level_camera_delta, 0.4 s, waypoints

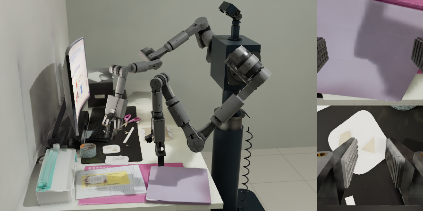R -241 780 1698, -22 95 -23, -90 -11 42, 31. L 5 728 1348, 4 100 1, -12 0 99, 81. Camera 851, 0 34 94, 100 0 0

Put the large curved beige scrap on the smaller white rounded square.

R493493512501498504502
